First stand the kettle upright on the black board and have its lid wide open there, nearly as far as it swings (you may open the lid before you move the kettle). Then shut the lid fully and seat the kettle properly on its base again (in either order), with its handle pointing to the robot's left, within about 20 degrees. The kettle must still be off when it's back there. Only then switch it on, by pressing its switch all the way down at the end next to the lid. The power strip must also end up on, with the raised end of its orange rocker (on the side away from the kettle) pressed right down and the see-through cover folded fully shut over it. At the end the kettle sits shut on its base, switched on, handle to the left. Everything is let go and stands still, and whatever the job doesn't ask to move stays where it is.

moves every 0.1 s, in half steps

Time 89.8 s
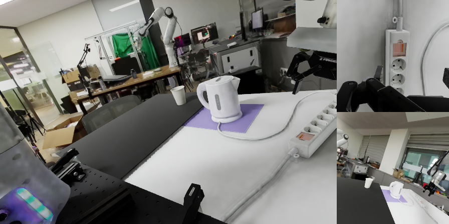C520 R580558355485596524448471581088e488433329

done
